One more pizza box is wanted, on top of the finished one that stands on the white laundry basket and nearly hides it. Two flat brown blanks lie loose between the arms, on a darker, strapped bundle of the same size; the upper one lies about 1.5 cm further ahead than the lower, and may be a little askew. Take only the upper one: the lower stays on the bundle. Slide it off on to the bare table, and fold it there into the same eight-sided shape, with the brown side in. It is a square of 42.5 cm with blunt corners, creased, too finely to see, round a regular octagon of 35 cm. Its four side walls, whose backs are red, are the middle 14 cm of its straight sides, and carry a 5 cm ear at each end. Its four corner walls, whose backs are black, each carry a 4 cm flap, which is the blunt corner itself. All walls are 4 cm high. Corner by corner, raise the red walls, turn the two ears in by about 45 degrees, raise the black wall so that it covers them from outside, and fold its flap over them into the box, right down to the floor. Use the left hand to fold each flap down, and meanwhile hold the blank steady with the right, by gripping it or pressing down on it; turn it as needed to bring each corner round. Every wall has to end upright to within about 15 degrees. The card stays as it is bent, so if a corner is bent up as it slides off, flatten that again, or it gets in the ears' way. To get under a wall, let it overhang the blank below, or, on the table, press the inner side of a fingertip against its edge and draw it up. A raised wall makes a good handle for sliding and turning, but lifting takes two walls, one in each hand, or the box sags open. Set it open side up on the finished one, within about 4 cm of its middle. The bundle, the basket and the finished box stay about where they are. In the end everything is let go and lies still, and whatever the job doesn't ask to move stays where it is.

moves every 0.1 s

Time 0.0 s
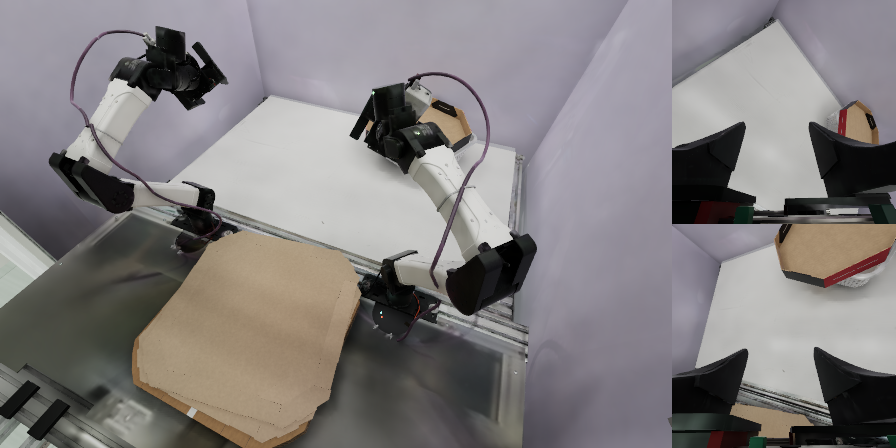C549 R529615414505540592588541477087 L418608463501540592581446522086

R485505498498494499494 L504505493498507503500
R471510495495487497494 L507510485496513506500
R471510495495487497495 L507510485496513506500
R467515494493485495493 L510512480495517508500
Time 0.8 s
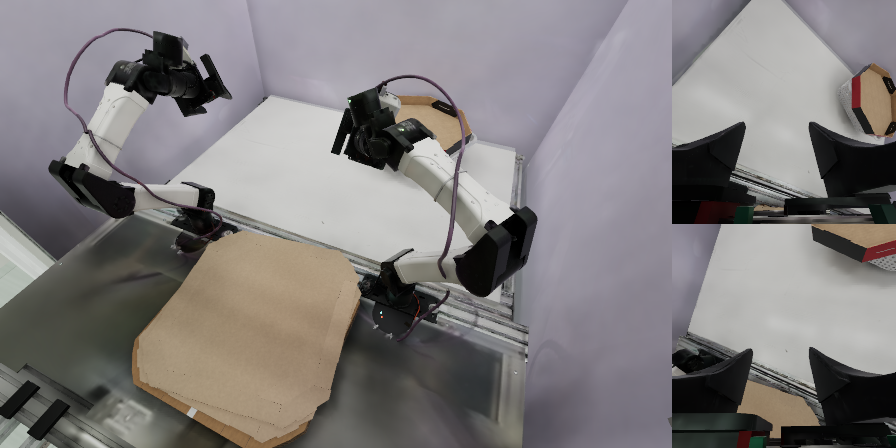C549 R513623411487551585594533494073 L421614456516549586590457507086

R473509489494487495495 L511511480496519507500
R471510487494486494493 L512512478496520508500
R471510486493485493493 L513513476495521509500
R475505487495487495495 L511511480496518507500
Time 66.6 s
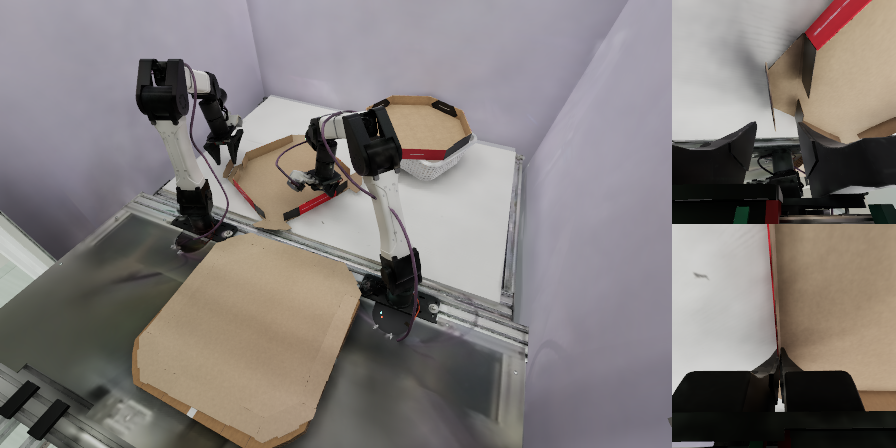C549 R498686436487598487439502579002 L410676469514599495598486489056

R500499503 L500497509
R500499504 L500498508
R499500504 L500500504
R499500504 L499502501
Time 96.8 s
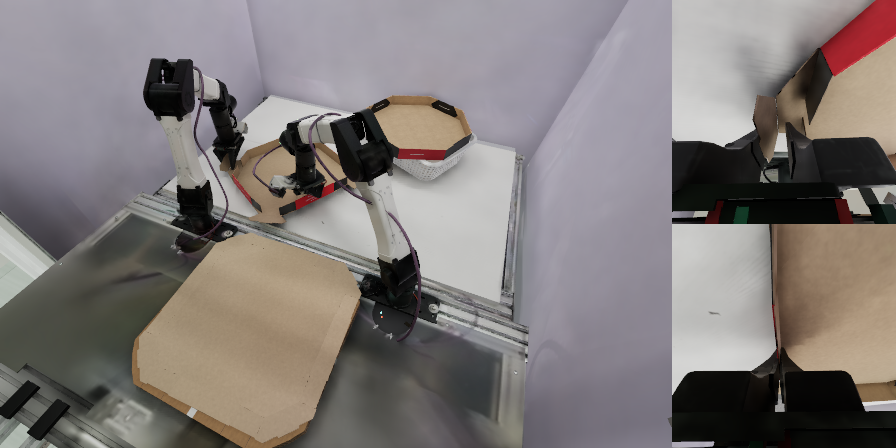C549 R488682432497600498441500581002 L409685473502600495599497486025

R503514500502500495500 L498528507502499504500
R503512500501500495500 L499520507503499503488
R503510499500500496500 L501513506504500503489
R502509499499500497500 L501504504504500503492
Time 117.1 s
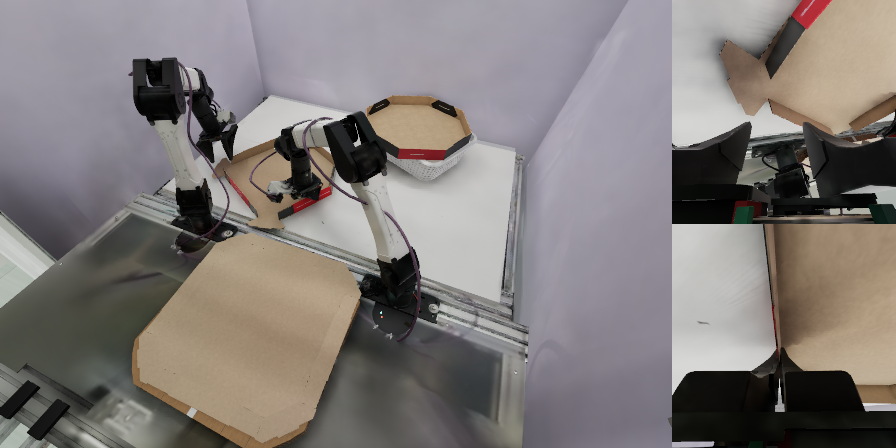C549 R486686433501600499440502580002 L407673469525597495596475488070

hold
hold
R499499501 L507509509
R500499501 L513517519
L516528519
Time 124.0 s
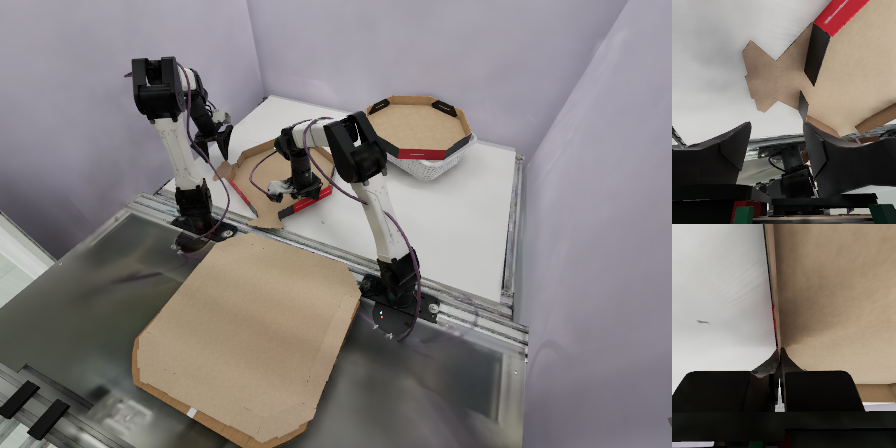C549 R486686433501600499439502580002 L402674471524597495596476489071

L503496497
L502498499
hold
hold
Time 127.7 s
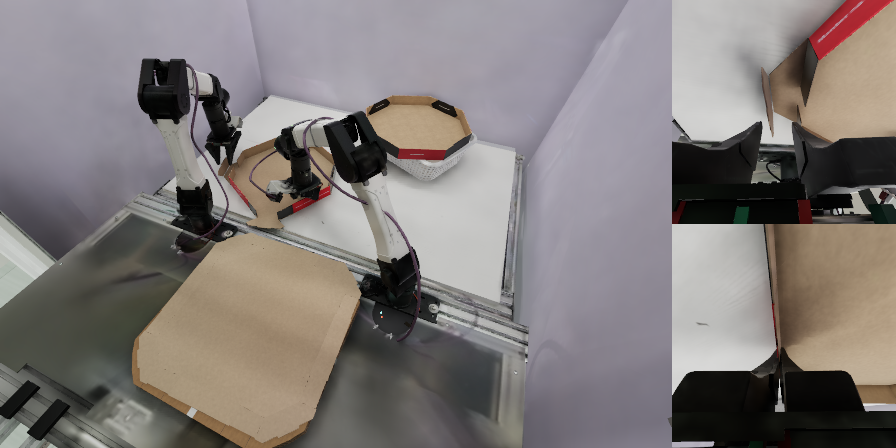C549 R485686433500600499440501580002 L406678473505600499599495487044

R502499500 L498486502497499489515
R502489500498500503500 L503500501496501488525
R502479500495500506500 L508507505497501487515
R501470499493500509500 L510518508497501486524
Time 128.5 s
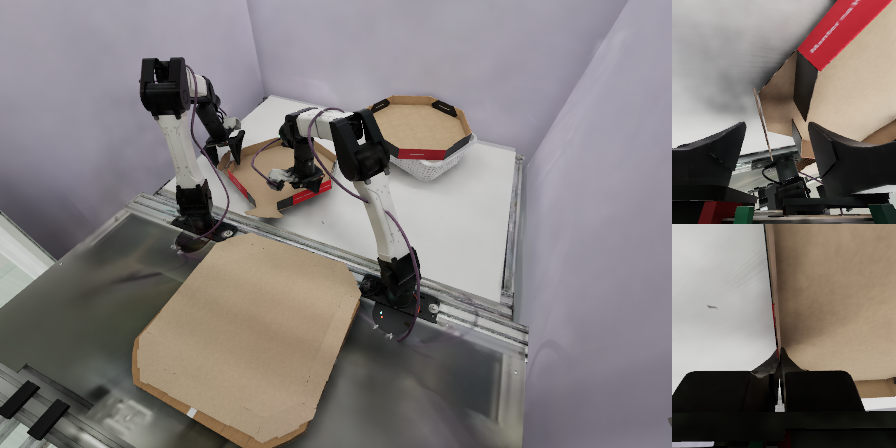C549 R486679434495600493440503580002 L409682473527596493595472489084

R497487495497500506500 L513519503501500496500
R497491496499500505500 L514511503
R496495497500500504500 L515507502
R497499499502500502500 L521501499500499501500
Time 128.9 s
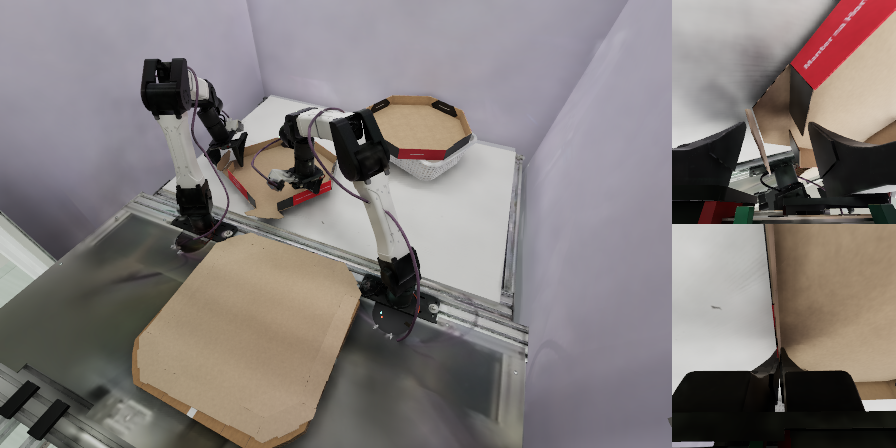C549 R486679433495600491439504579002 L412684473530595494595470488084

R497503499503500501500 L525495497500499503500
R498506499504500499500 L525493498501498507500
R499508501505501498500 L523491499503498511500
R497507502506501498500 L517494499503497515492
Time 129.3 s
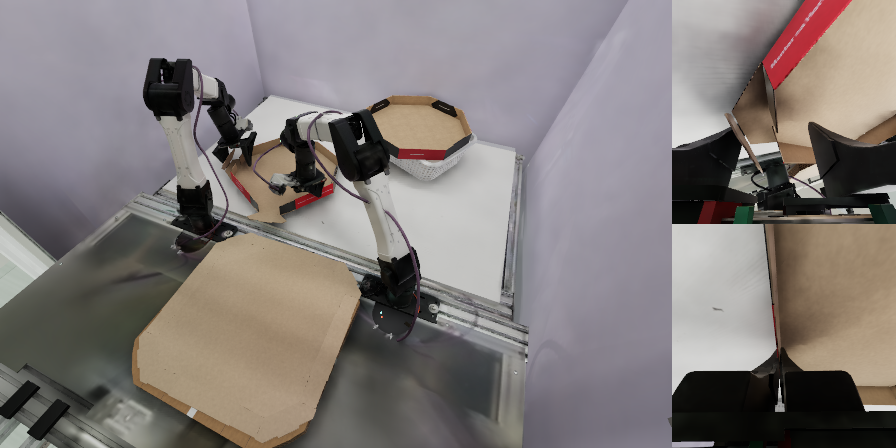C549 R488682432499600491440506580002 L420682472525597494596475485084

R494508504507500498500 L514497499503496517492
R492509504507500499500 L509500499503495518488
R492511504507500499500 L506501500503495518493
R493509504506500500500 L501502501503495517493
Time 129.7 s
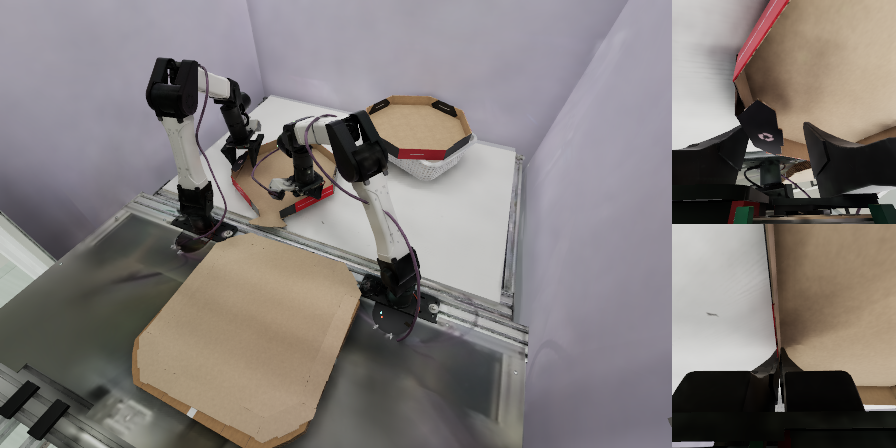C549 R487685432502600495440505580002 L424681471511599495598489484071

R495506504505500500500 L498503501503495515500
R496503503504500500500 L493488501503496512500
R497502503 L490475501503496509500
R498502502 L490468502503497506500
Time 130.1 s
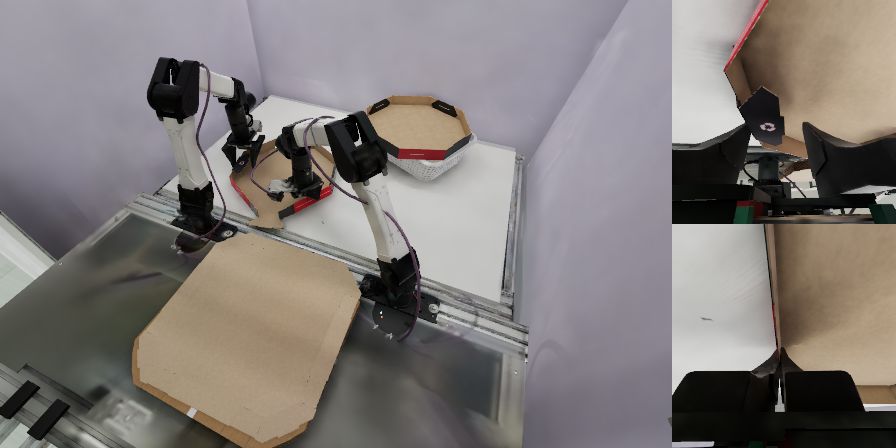C549 R486685432501600497439503580002 L423679470503600496599497486069

R499502501 L491465503503498505489
L490469502502498504489
L490475499501498505492
L491483499500498504500
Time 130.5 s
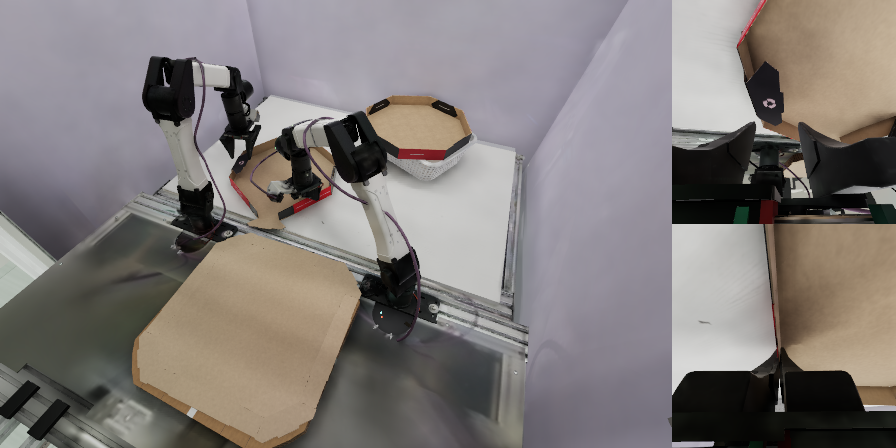C549 R486686432501600498440502580002 L423670469503600497599497486059

L487490502501498504488
L485496505502498504488
L484499507502499504491
L484500508503500504500
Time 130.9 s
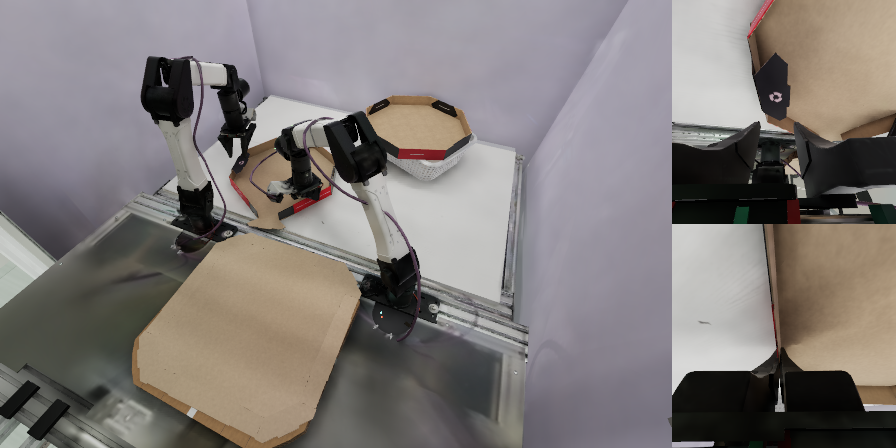C549 R486686432501600499440502580002 L421669469502600496599497487047

L485501508503500504500
L484501508503500504500
L485502507503500504500
L488502507502500504500
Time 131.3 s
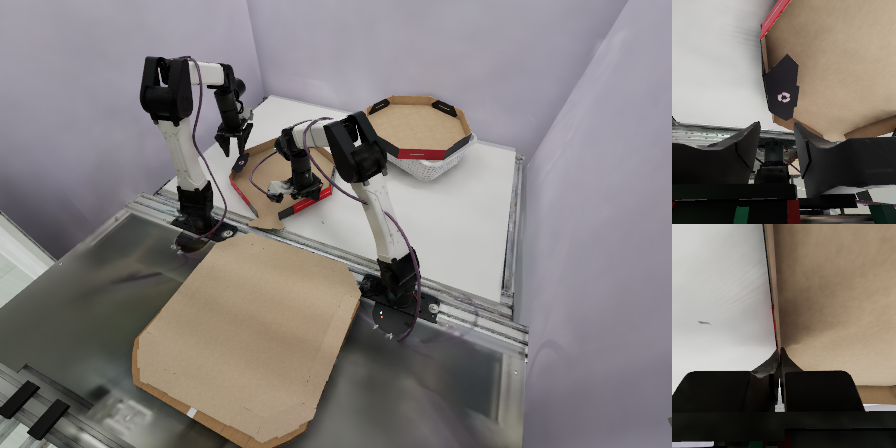C549 R486686432501600499440502580002 L418669470502600496599497488047

L491502506502500504500
L493502506502500504500
L493502506502500504500
L493502506502500504500
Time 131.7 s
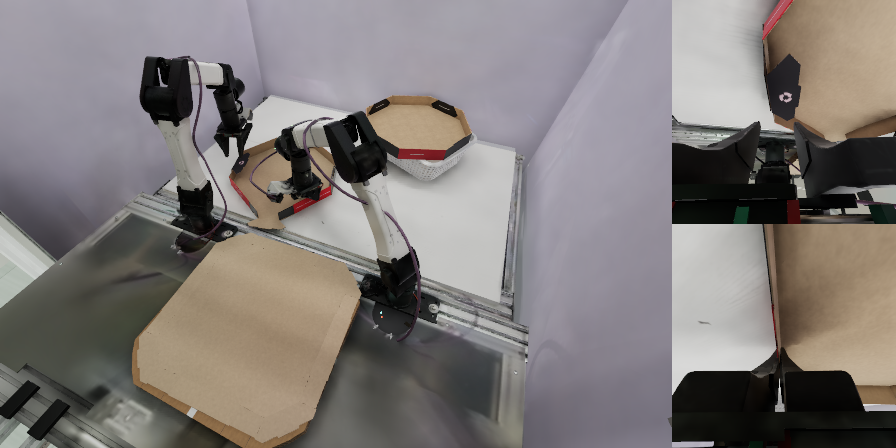C549 R486686432501600499440502580002 L418669470502600496599497487047

L493502506502500504500
L494502505502500503500
L496502505
L498501504
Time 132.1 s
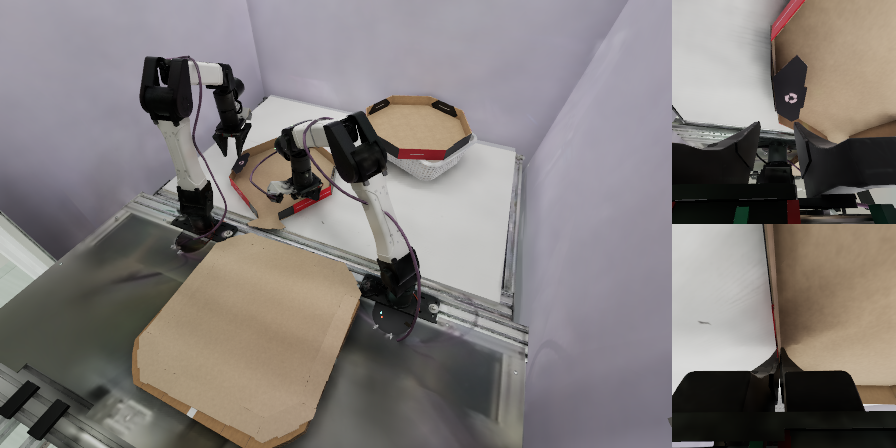C549 R486686432501600499440502580002 L416669470499600497599500487047

L500501503
L501501502
hold
hold
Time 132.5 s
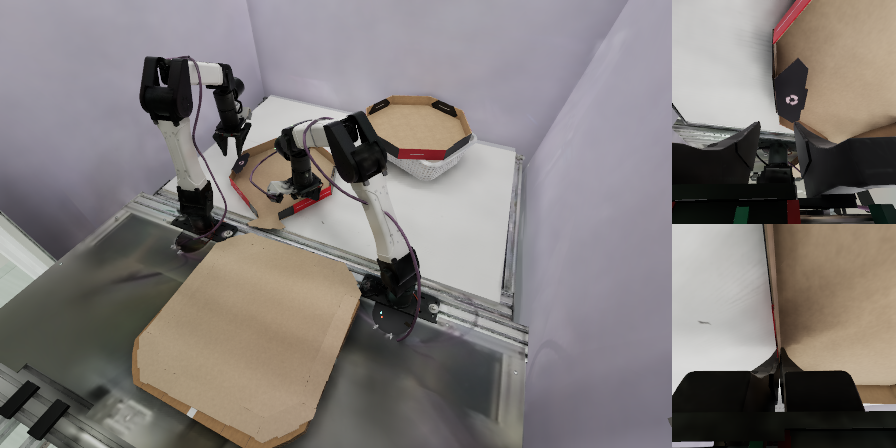C549 R486686432501600499440502580002 L416669471499600498599501487047

hold
hold
L501513497
L501525495
L501532494
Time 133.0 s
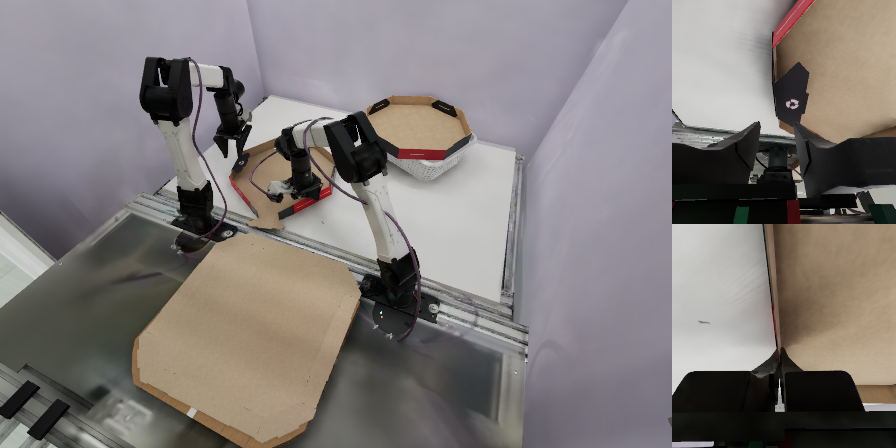C549 R486686432501600499440502580002 L416673470499600498599501487047

L501531495
L501525501
L501521502
L499519501501499499495
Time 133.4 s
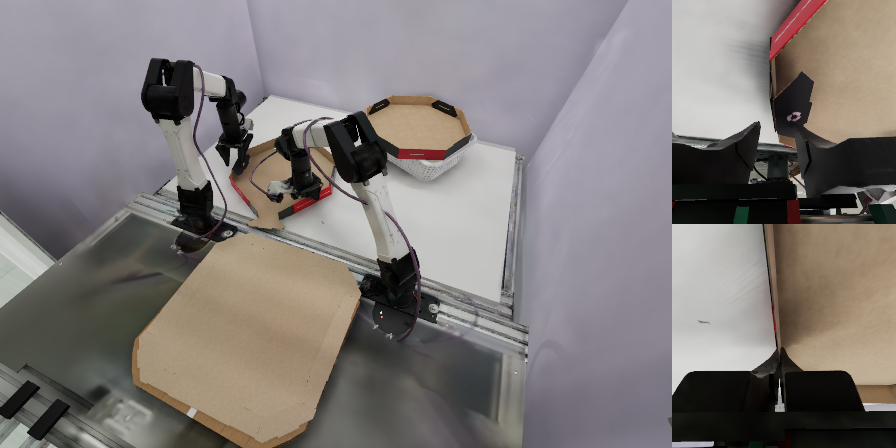C549 R486686433502600499440502580002 L416679470499600498599501487047

L498518500500499500495
L497517499500499500489
L496515499500499500492
L494515498500500500486
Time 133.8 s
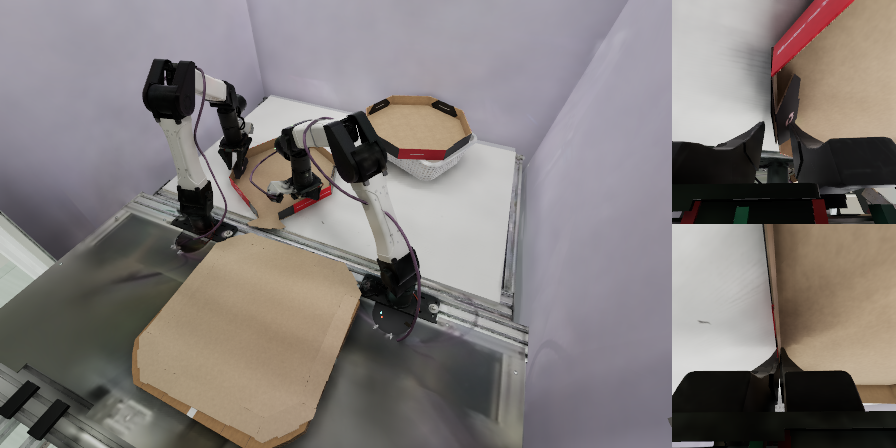C549 R486686433502600499440502580002 L415683470499600499599501488034

L494514498499500500491
L497512498499500500486
L501510497499500500491
L502507496499500500476
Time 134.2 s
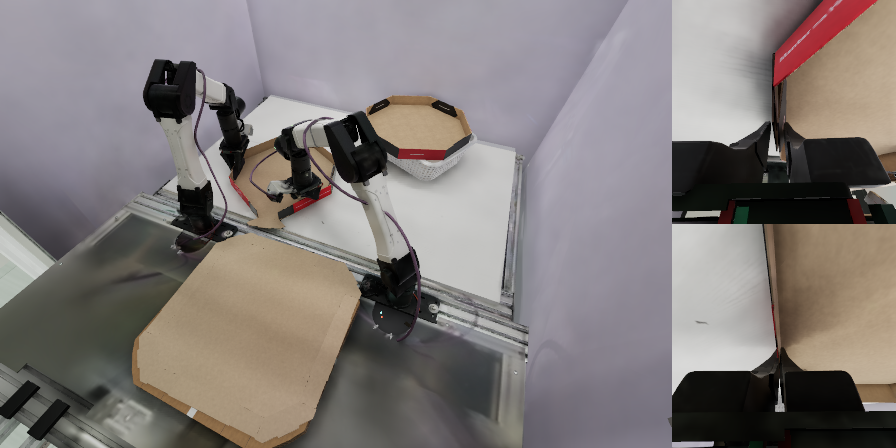C549 R486686433501600500440501580002 L415686471500600499599500488015

L502506495498500500481
L500506494498500501490
R502500497 L499505495498500501495
R502500497 L499505495498500501496
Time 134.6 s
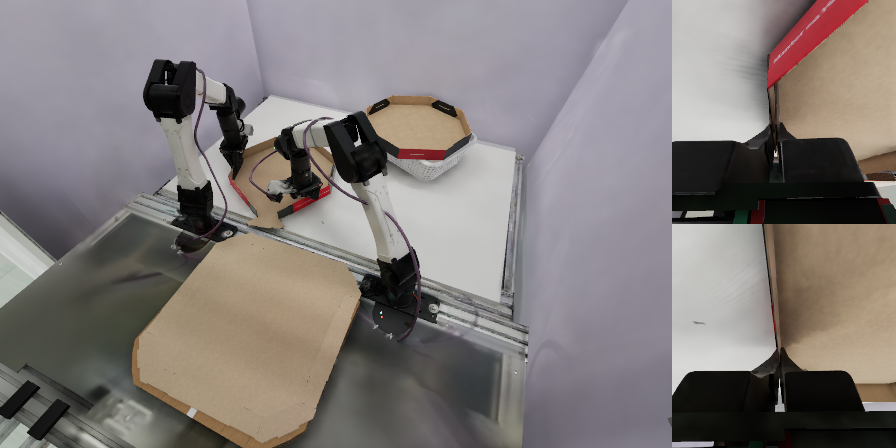C549 R485686433501600501439500580002 L415686471501600499599499488006

R501500497 L499505495498500501496
R501500497498500500530 L499505495
R502500497498500500530 L499505495
R501500498498500500525 L499505495
R498500500 L499505495
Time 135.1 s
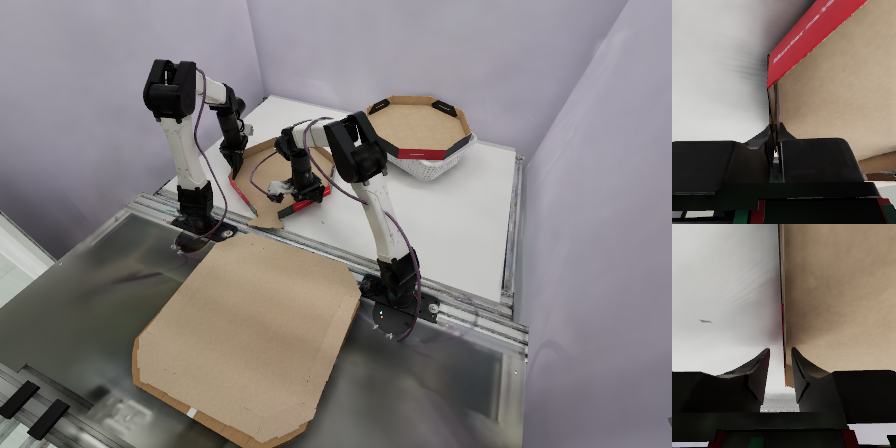C549 R486686432502600499440502580030 L415686471501600500599499488006

R496500501 L499505495
R496500503 L499505495
R497500503 L499504495
R497490503501500501521 L499504495
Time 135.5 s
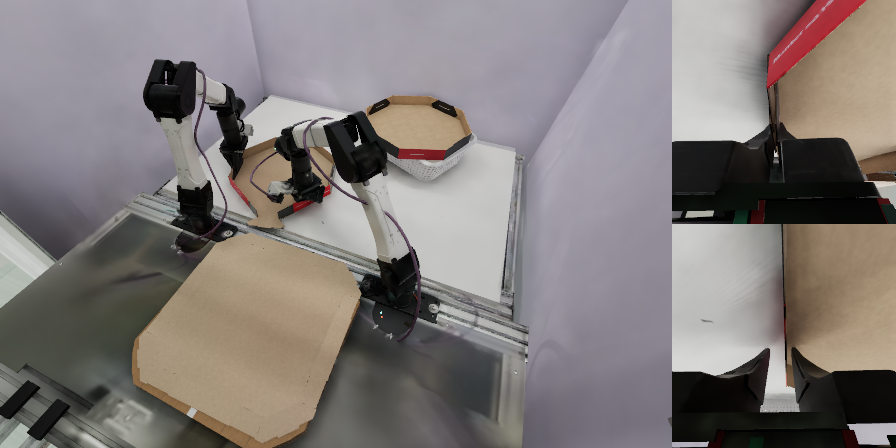C549 R487686432503600498440503580033 L415686471501600500599499488006

R497480503501500501521 L499504495
R496466503501500501515 L499498497
R498457502 L500492500
R502464498 L502492506498508501496
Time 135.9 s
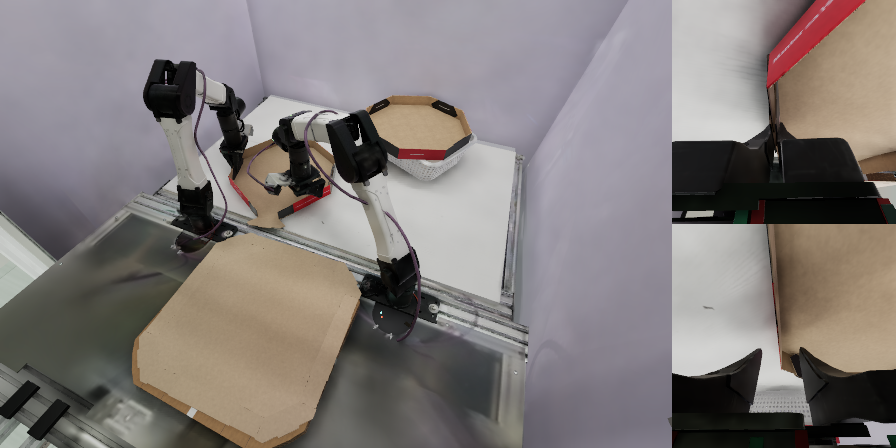C549 R485679434501600500440501580051 L415686471501600500599499488006

R507477493 L504492513498516501495
R510489490 L510492525500524501496
R510496491 L515492533500529500495
R511500491498499499506 L520492537501531499495
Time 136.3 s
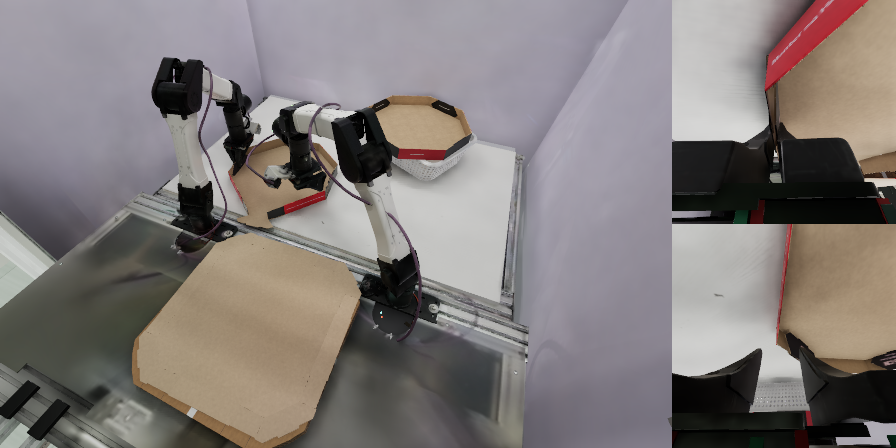C549 R486672433500600501440499580051 L416686478498600497595501470006

R512502490498499499506 L522492538501532499495
R510502493 L525492536501532498495
R506502497 L527491535500532498495
R504503500 L529491533500532498495
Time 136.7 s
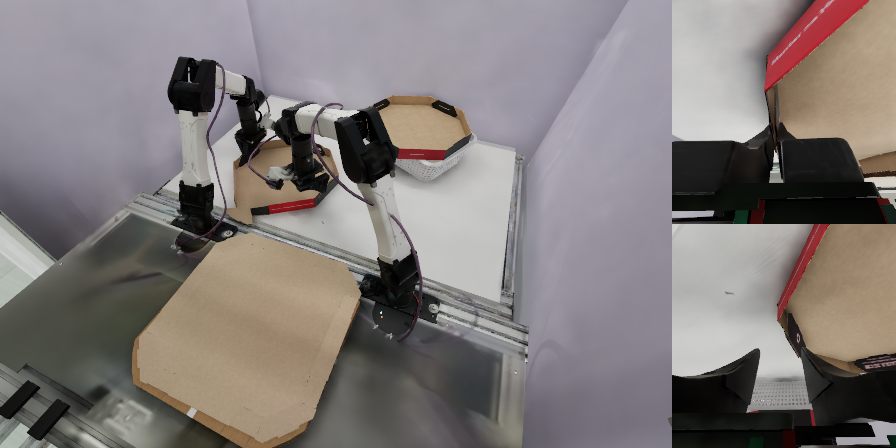C549 R488671430501600501440500580056 L423686489497600498583501444006

R504505500 L531492531500532498495
R504505500 L533492527500532498495
R503504500 L535491525499532498495
R500502501 L536491522499531498495
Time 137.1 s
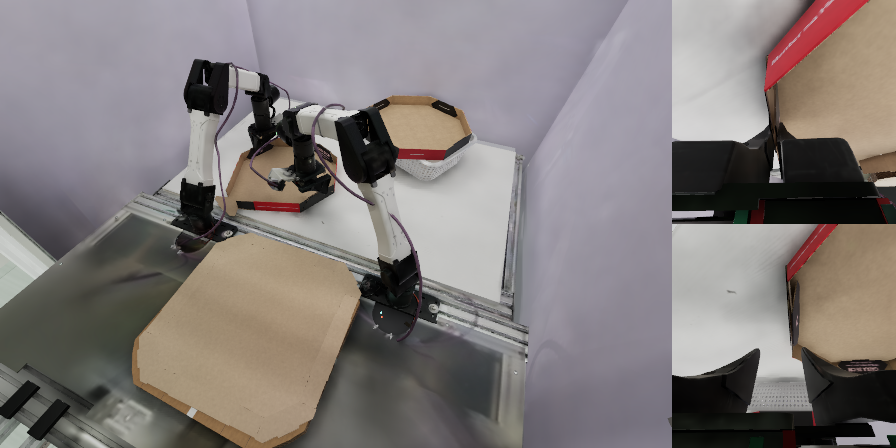C549 R489672430502600499440502580056 L431686499497600499563501423006

L536492520499531498495
L536492516498531498495
L537492514498532498495
L538492512498532498495
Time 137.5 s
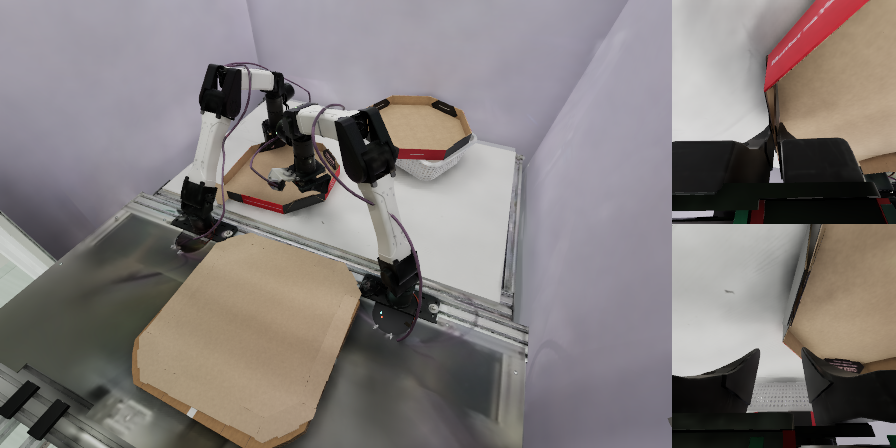C549 R489672431501600500439501579056 L441686506496600500540502408006

L539492508497532498495
L540492505497532497495
L540492502497532497495
R500503499 L538492498496530498495
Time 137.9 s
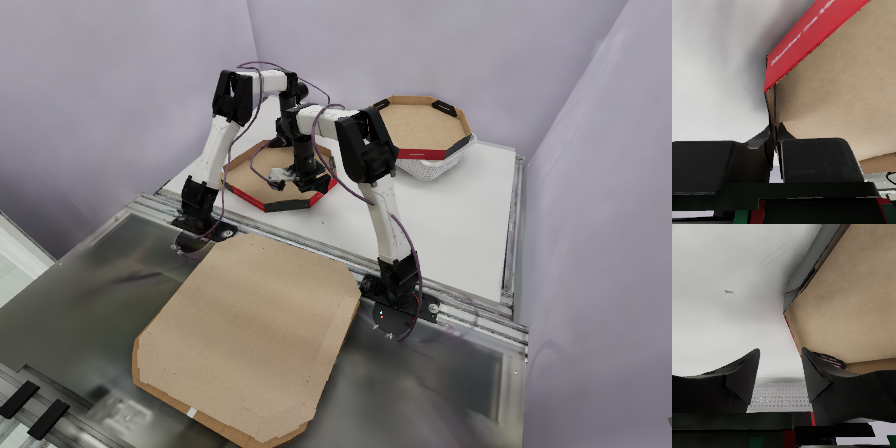C549 R489672431501600500439501579056 L451686510496600501512502401006

R500505499 L535492496496527498495
R500507499 L531492494496524498495
R499505500 L521492492496517498495
R499504501 L517494491496511497495
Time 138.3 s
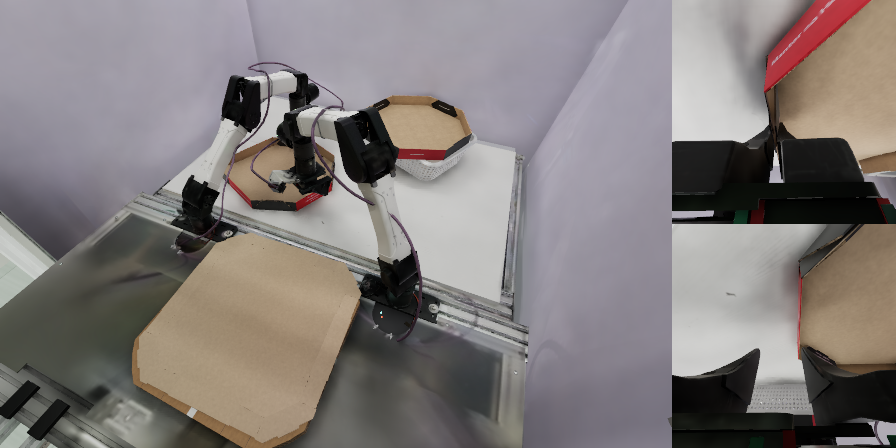C549 R489674430502600499439502579056 L459686511496600502492501400006

R499503501 L516494492496506497495
R499504500 L517495492496504497495
R499504500 L519496492497503497495
R500504500 L519497490497503497495
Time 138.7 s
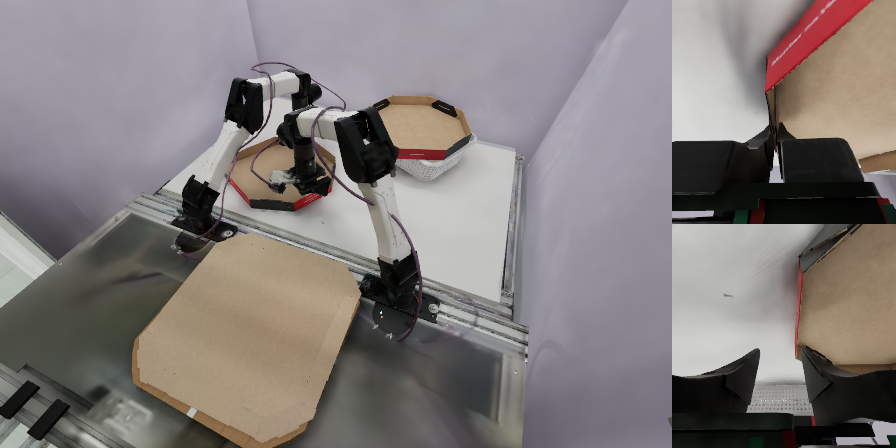C549 R489674430501600500439501579056 L461686511495600501490501401006

R500504500 L519497489497502497495
R500505500 L519498490496502497495
R500504500 L517498490496501497495
R500503500 L513498490496500497495
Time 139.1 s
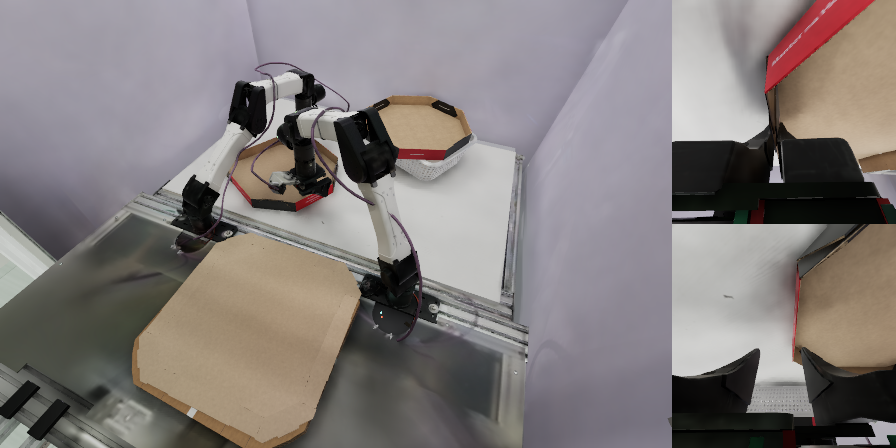C549 R489675430501600500439501579056 L464686511495600502487501401006

R500502500 L510498489496500497495
R500502500 L510498490496500496495
L510498490496500496495
L510498489496500496495
L510498490496500497495
L509498491497500497495
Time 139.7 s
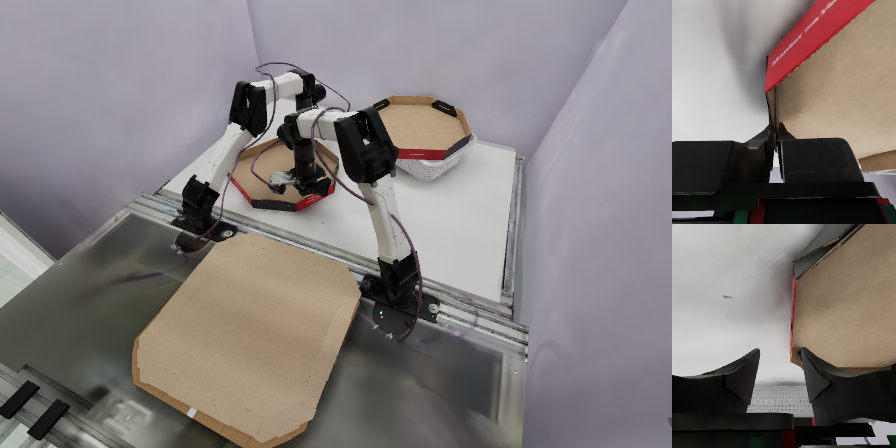C549 R489675430501600500439501579056 L465686510496600500487500401006

L507498493498500497495
L503498496
L500498498
L500498499
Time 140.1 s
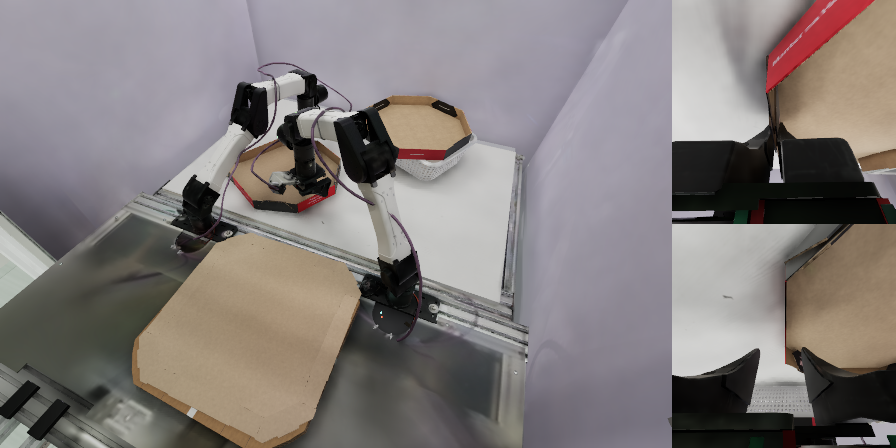C549 R489675430501600500439501579056 L466686509497600499487499401006

L500498499
hold
hold
hold
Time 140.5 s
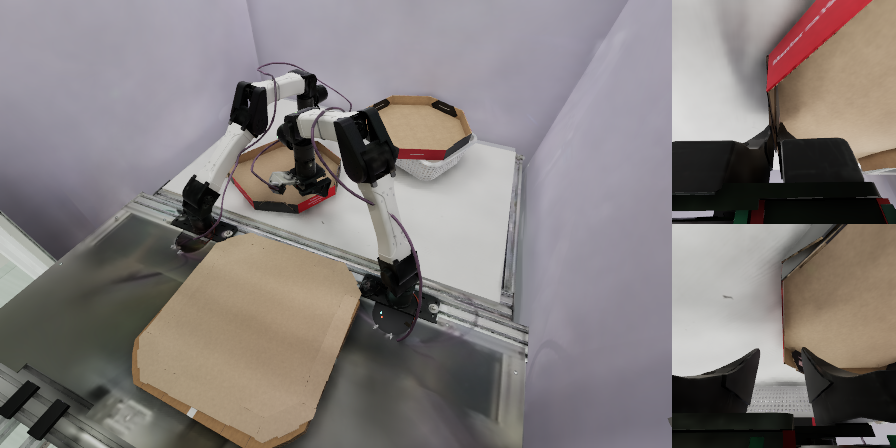C549 R489675430501600500439501579056 L466686508497600498487498401006

hold
L499499502
L499499502
L499499502
L499498502
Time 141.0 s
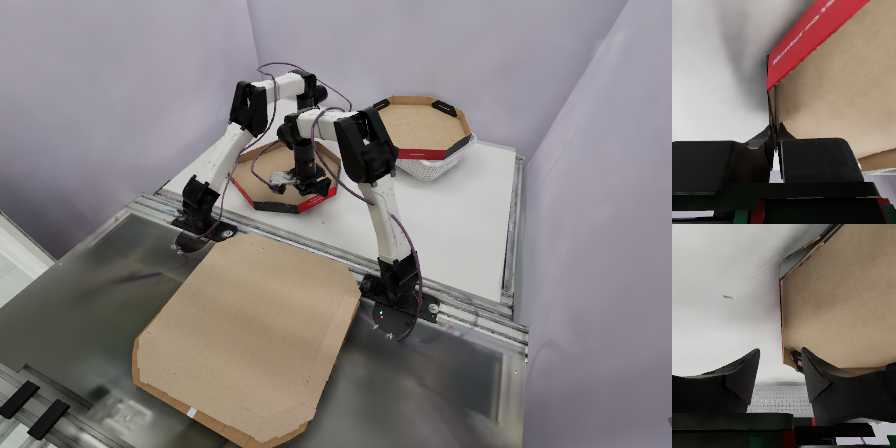C549 R489675430501600500439501579056 L467686508498600498487498401006

L499499502
R499515500 L499499502500499500519
R498528501499501499500 L499499502500500500519
R498534501 L499498502501500500533
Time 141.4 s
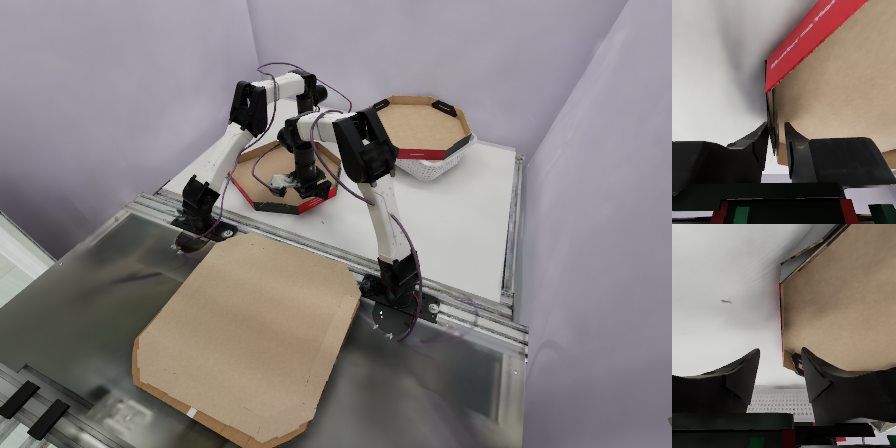C549 R489679430502600499439502579056 L468686507501600496488496401025

R497533503 L496498505502500503518
R496521503501500501485 L491489506503501503522
R496509504502500501485 L487480507503501503511
R496502504502500501472 L476473503502501504508
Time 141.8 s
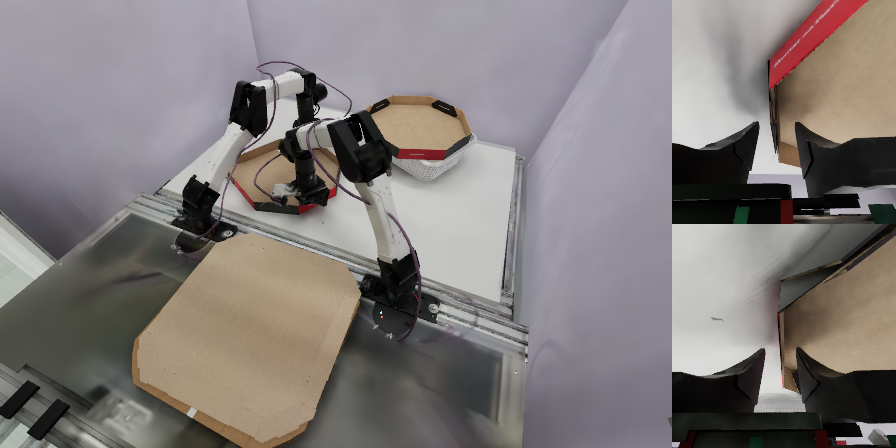C549 R489686430502600498439503579040 L468685508502600497488497401050

R496500503502501501482 L465466499502501504500
R498500501501501500488 L464467498502501504500
R498500501501501500487 L464466493502494502500
R499500500500500500488 L468468491502487500500
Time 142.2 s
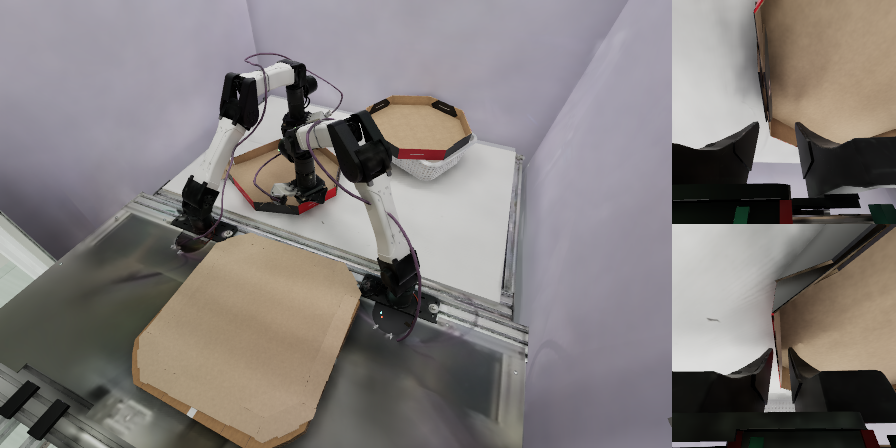C549 R489686431501600499439502579018 L459677506501600495492495400050

R499500500500500500479 L467478483499480500500
R499500500500500500487 L467484482499475499500
R499500500500500500494 L468489483499473498506
L469492484500472497506
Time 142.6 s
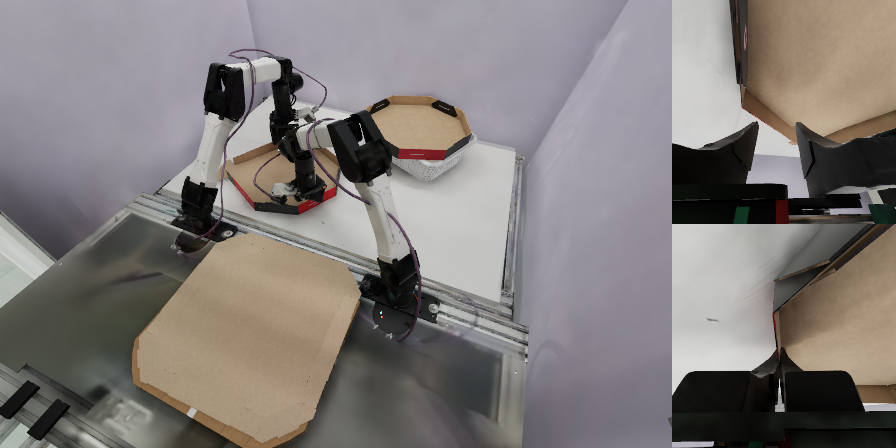C549 R489686431501600499439502579002 L448673498501600490515490402054

L471493485500471496506
L472494484500471496500
L472494485501471496500
L472495484500471496500
